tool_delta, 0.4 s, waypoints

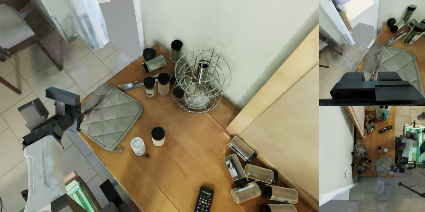R -289 694 274, 20 65 74, 95 5 -31, 5. Camera 732, -1 91 41, 100 1 0

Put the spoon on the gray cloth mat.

R492492507503501499495
